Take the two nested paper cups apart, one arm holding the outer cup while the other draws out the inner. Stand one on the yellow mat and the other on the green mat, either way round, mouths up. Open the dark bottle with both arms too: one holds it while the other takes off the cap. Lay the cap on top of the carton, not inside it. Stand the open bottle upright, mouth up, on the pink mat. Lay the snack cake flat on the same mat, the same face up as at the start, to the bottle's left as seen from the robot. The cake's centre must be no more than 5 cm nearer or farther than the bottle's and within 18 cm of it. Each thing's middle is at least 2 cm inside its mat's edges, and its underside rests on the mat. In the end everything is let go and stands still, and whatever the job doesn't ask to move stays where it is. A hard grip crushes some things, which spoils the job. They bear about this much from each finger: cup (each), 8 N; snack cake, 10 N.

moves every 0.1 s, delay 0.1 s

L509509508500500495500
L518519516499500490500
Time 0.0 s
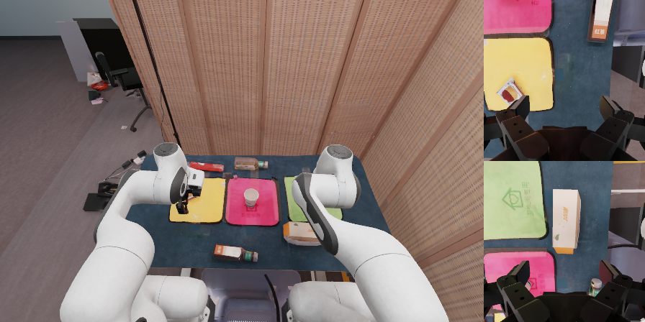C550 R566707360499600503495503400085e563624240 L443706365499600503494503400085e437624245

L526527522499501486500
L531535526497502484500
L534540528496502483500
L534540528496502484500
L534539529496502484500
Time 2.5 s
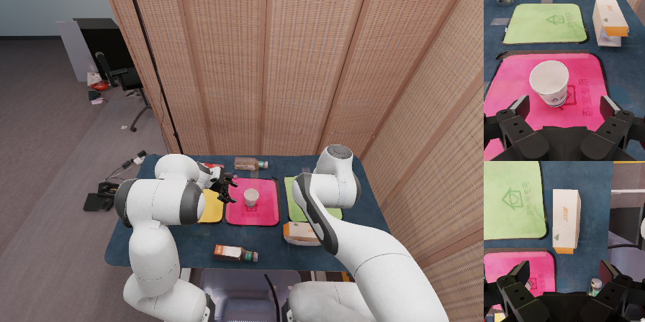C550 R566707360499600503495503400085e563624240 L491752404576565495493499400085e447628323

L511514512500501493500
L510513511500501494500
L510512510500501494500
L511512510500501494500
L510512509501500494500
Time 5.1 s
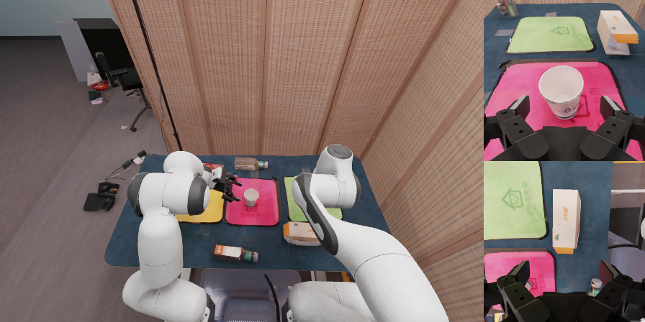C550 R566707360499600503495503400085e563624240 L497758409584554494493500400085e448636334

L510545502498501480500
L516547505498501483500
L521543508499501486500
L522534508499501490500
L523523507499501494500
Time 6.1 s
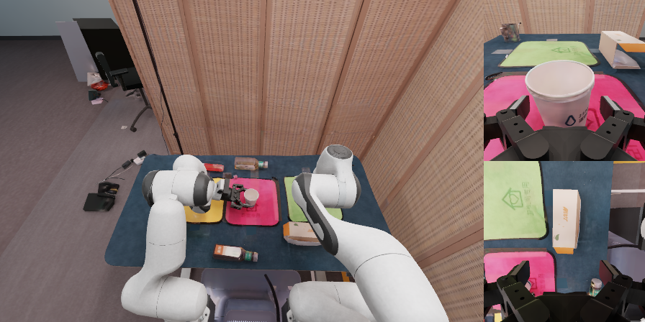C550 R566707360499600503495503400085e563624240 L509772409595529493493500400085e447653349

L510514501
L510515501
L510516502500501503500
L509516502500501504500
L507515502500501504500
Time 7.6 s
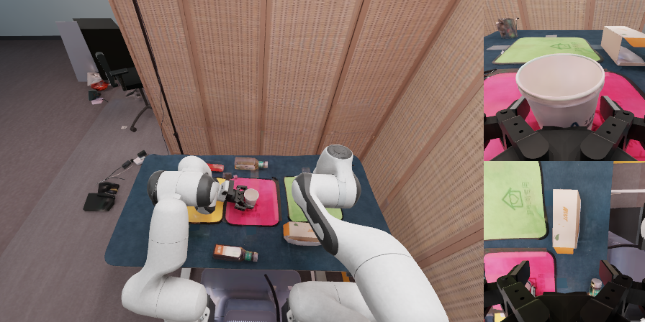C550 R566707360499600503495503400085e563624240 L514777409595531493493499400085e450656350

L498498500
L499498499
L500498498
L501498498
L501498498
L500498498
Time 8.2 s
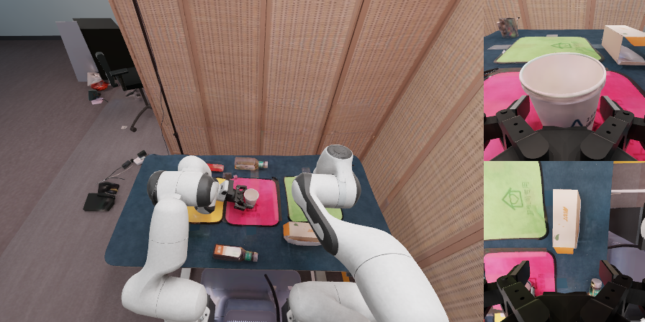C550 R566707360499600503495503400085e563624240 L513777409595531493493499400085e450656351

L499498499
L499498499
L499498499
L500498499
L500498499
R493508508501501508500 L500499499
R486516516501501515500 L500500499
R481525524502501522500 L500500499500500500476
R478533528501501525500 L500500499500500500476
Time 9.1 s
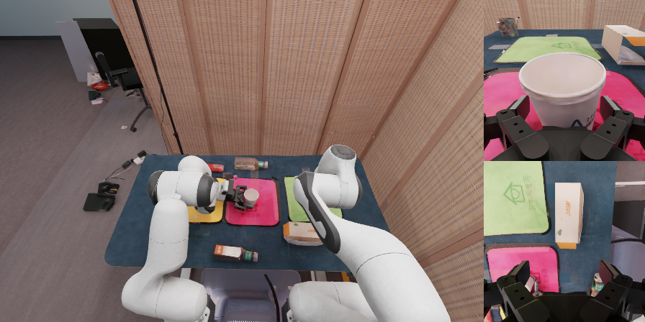C550 R564707362491599506493505400085e564624241 L513777409595531493493499400084e450656350

R477537530500501526500 L500500499500500500477
R477538531499500526500 L500500499500500500492
R477537531500500526500
R477536532500501526500
R478534532501501525500
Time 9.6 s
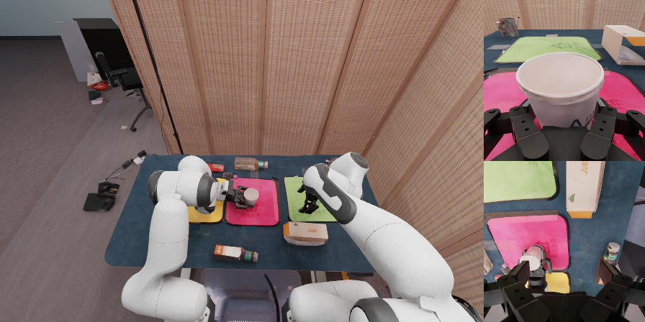C550 R556717372458590510489506401085e571619255 L513777409595531493493499400061e450656350

R479532534501501524500
R480532535501501523500
R481533536501501523500
R481534536501500523500 L500489499
R481535536501500523500 L500478499
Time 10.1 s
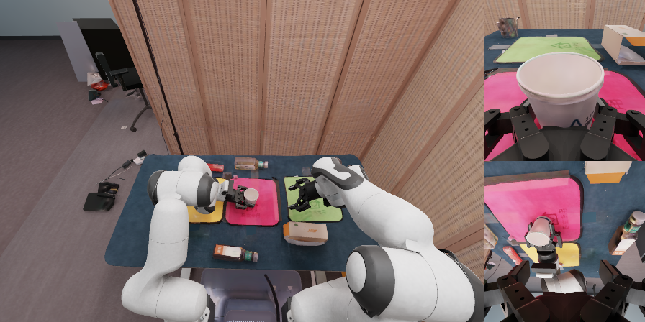C550 R547727382430570515485505401085e573617275 L513777409595531493493499400061e450655350

R482536536501500523500 L500464499500497500500
R483537537501500523500 L500454498500493500500
R483538537501500523500 L500457497499486500500
R483538537501500523500 L499465494498480501500
R483539536502500523500 L499480492497485502500
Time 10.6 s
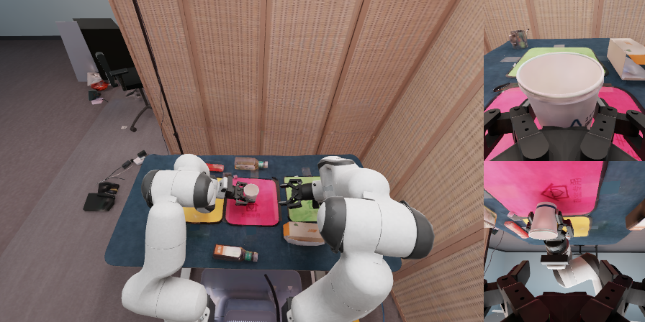C550 R539735392412543518482502402085e567621304 L513766411596529502501501400061e449648345

R483537534502501522500 L499490490498492503500
R487531527502500516500 L499496494499497503500
R485523521501500511500 L499499500500498502500
R483514517501500507500 L500501502
R481505514502500505500 L501501502
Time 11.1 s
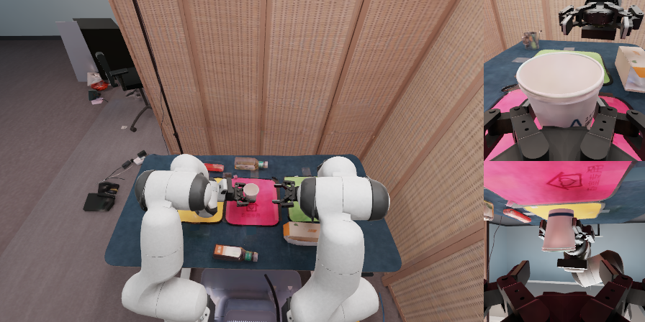C550 R532746401404523519481499402085e562633327 L513762408595530510511499401061e449641340

R482502512502500504500
R485502510502501504500
R489504508501501503500
R490506507 L499498501
R491508507 L499498501
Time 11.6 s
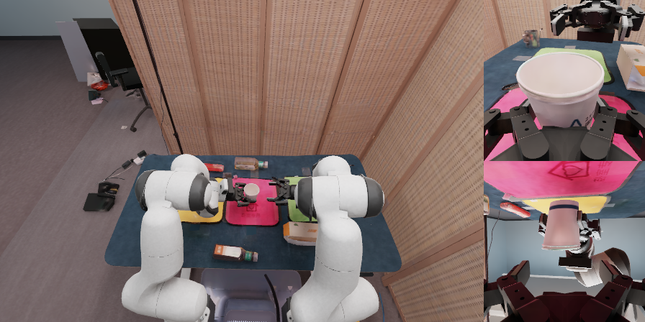C550 R526745403404519518481500402085e561635329 L513762408594531511512500401061e449641339

R490509508501501502500
R490509508
R493510507
R495510506
R497509505
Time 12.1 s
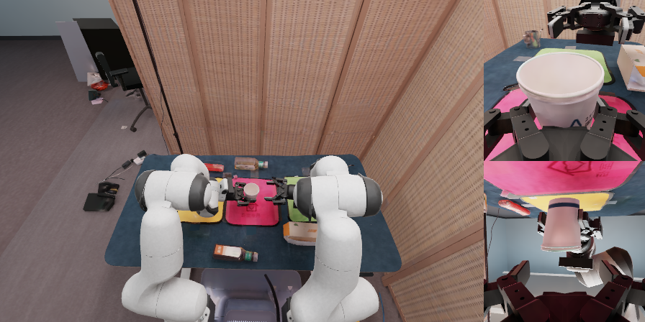C550 R524745404403517519481499402085e560635329 L513762409594531511512500401061e449641339

R498509505
R498508505
R498508504
R498506503
R499503501
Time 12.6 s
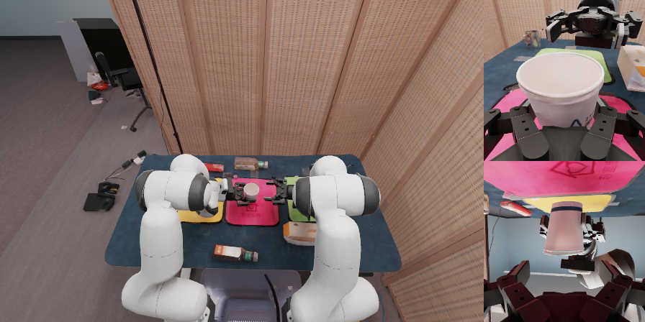C550 R523747405403517520480500402085e560637331 L513762409594531511512500401061e448641339

hold
R500497500
R500496500
R500497499
R501498499
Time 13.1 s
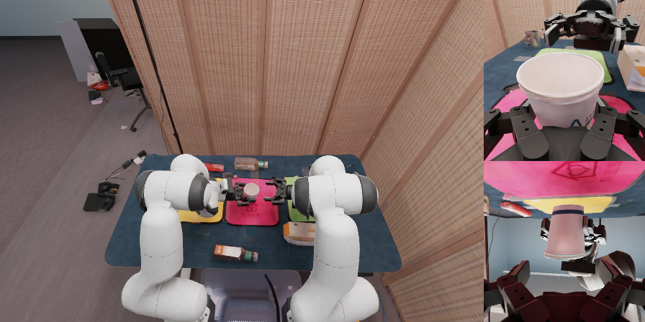C550 R523748406403517519481500402085e560638332 L513762409594531511512500401061e448641339

R501498499
R501498499
R501498499
R501498499
R501498499
R486499502
R471499504
R465500505501499500500
R461502505
R464503506
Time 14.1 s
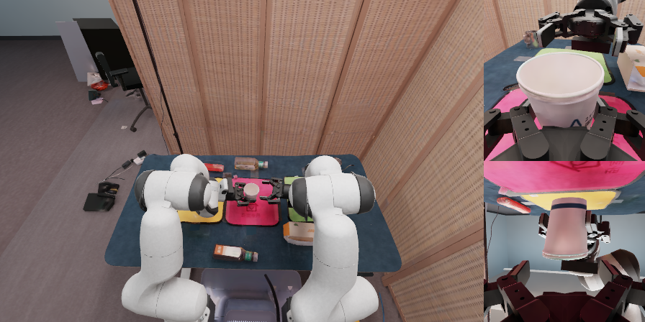C550 R517747407403515519481501402085e558638332 L513762409594531511512500401061e448641339

R475503506
R480503506
R484503506
R485503506
R485503506
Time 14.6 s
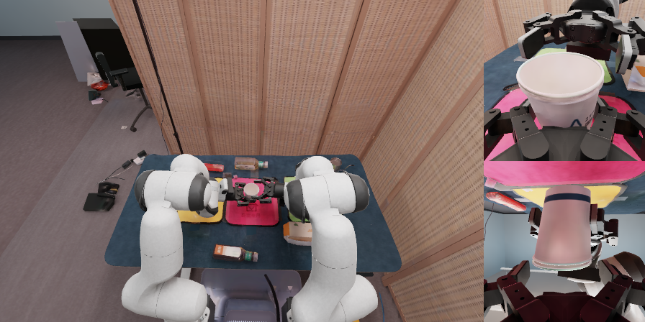C550 R507747408403515518482502402085e554638331 L513762409594531511512500401061e448641339

R487504505
R488504505
R489504505
R490504505
R490504505
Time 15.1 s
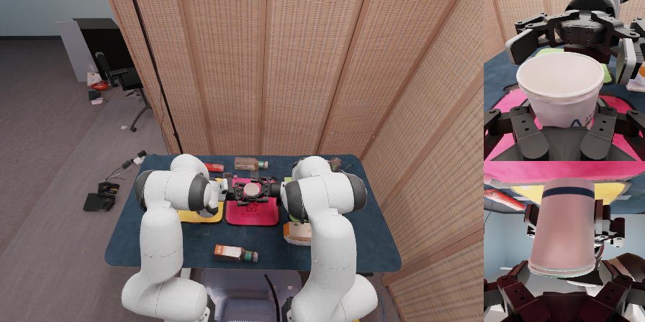C550 R503747409403515519482502402085e553638331 L513762409594531511512500401061e448641339

R491504505
R493504505
R494504505
R496504504
R497504504
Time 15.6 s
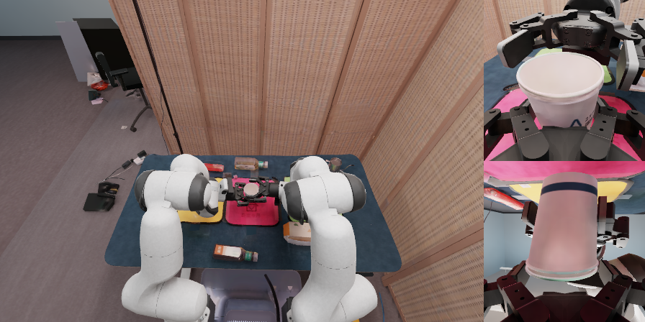C550 R501747409403515519482503402085e553638331 L513762409594531511512500401061e448641339

R497505504
R497505504
R497503503
R498502503
R499501502
hold
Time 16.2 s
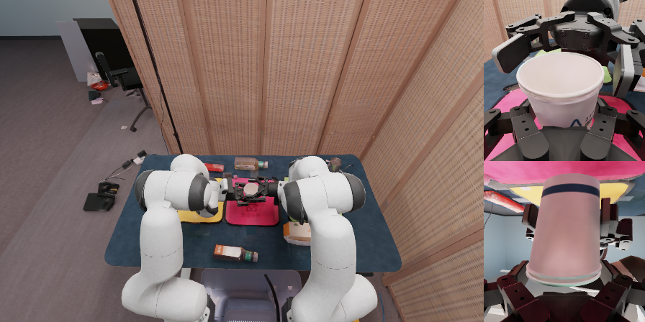C550 R500748410403516519481502402085e552638331 L513762409594531511512500401061e448641339

hold
hold
hold
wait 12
R500500500500500500480
R500500500500500500480
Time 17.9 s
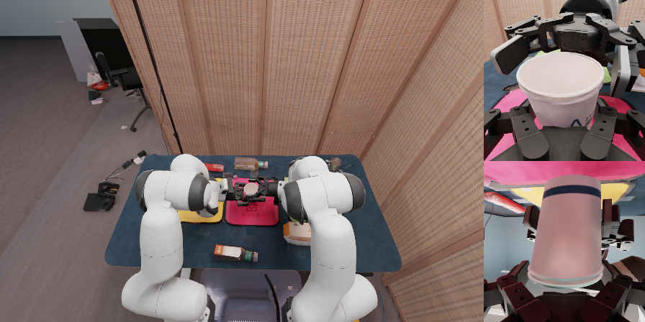C550 R501748410403517519481501402084e552638331 L513762409595531511512500401061e448641339

R500500500500500500482
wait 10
R500498500
R500495500
R501489501
R501482501
R501469502
R502457502
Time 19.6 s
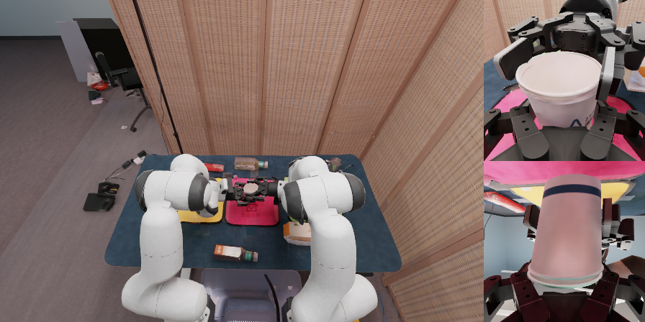C550 R500747411403516519481501402065e553638331 L513762409595531511512500401061e448641339

R502444502
R503437501 L500501498
R504439498 L501501498
R505445494 L501501498
R505463489 L500501498
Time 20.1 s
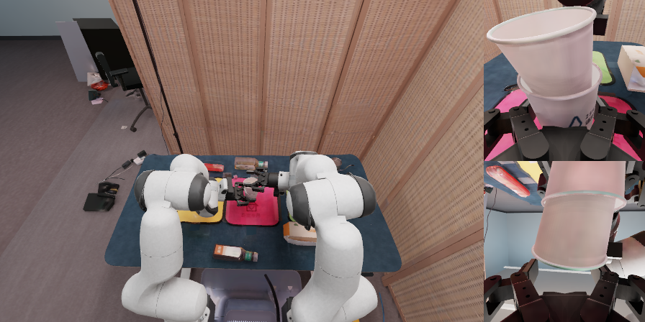C550 R500731415403514520480501402065e555632324 L513761409595531511512500401061e448641339

R505480485499498498500 L500501499
R505494483498498498500
R504500483498498498500
R504500484498498497500
R504499485499498498500
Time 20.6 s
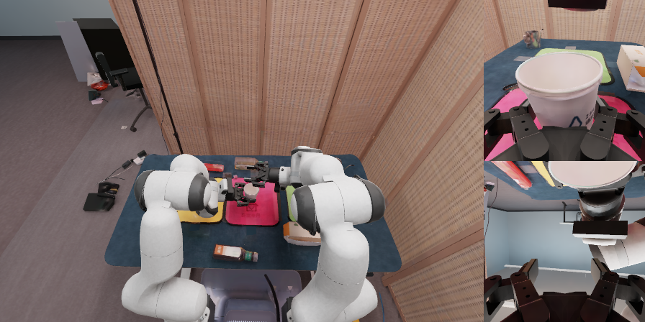C550 R500724415403514521479502402065e556628319 L513762408595531511512500401061e448641339

R503496488
R502494491
R501494494
R500496497
hold
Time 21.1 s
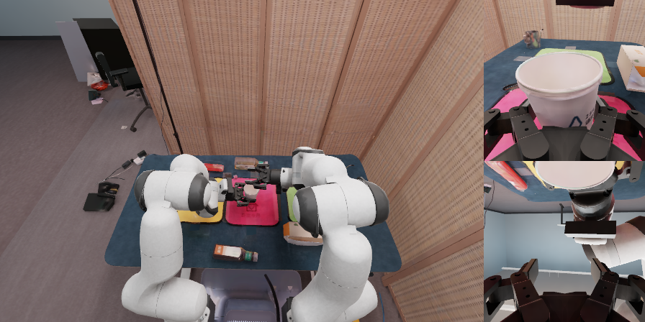C550 R501723412403515519481501402065e557627317 L513762408595531511512500401061e448641339

R499502501
R498504501
R498504501
R498503502
R499503502
R499503502
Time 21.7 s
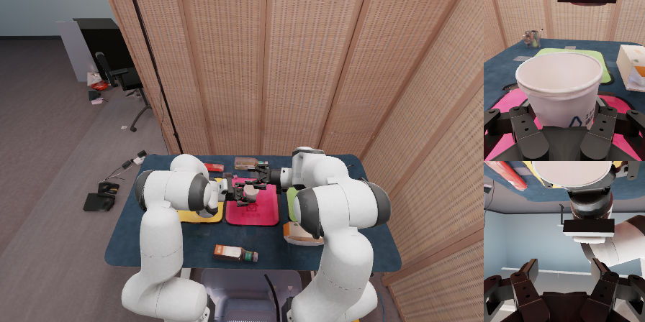C550 R501723411403516519481501402065e557627316 L513762408595531511512500401061e448641339

R500502503
R500502503
R500502503
R500502502
R499502502
R499502502
R499501502
R499500503
R499499503
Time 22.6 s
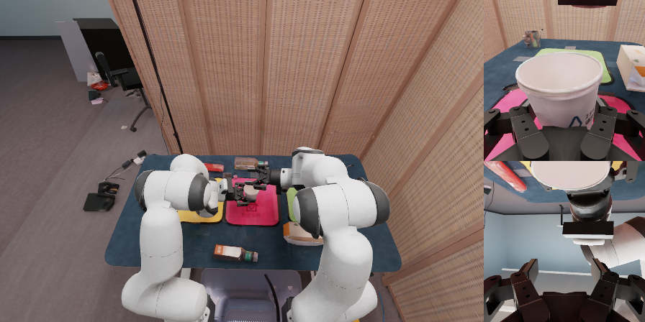C550 R501724411403516519481501402065e557627317 L513762408595531511512500401061e448641339

R500499502
hold
hold
hold
hold
R500510499499500501519
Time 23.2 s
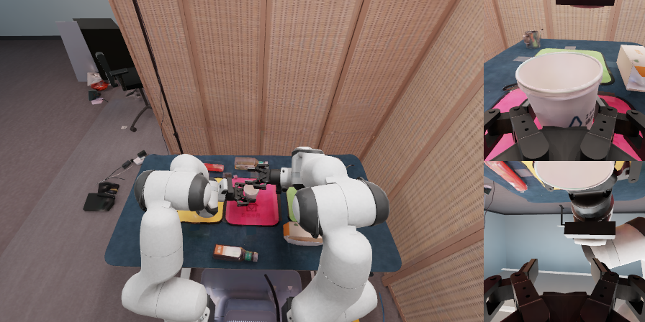C550 R501724412403516519481501402065e557627318 L513762408595531511512500401061e448641339

R500521497498500501519
R499531497497501502518
R499537497497501502506
R499537499499501503500
R499533501
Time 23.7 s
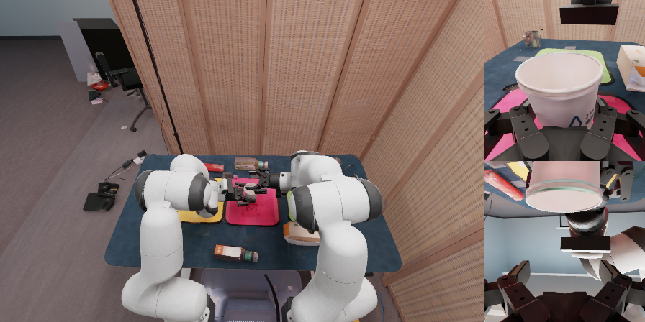C550 R501733410403517518481497402084e555630322 L513762408595531511512500401061e448641339

R499522503501501503500
R499517504501501502500
R500512505502502502500
R500509504502502502500
R500508504502502503500
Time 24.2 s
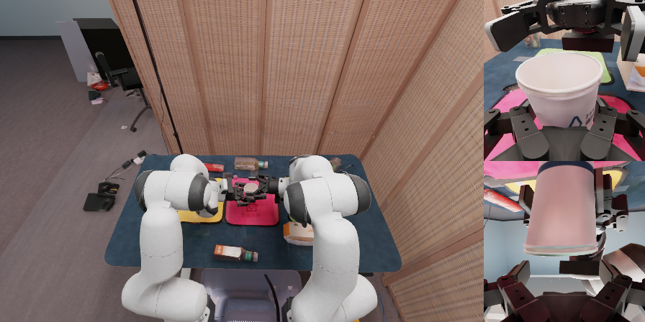C550 R501743410403517517482495402085e553635328 L513762408595531511512500401061e448641339

R500505503502502503500
R500505504503502503500
R500505504503501502500
R500504504502501502500
R500504504502501503500
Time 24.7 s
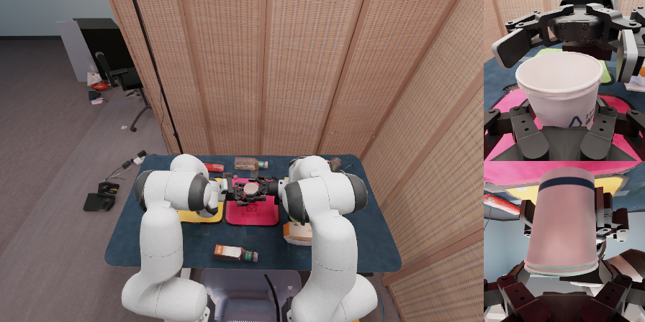C550 R501746410403517517482495402085e553637330 L513762408595531511512500401061e448641339

R500504503502502503500
R500502503502502503500
R500500503502502502500
R500498503502502502500
R500496504502502502500
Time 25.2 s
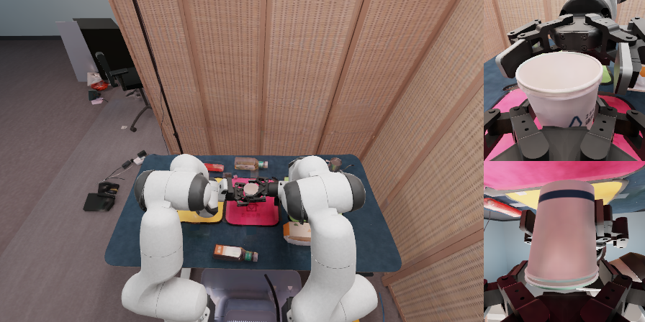C550 R501748410403517517482495402085e553638332 L513762408595531511512500401061e448641339

R500496504502502502500
R500496503502502502500
R500497502502501502500
R501498501
hold
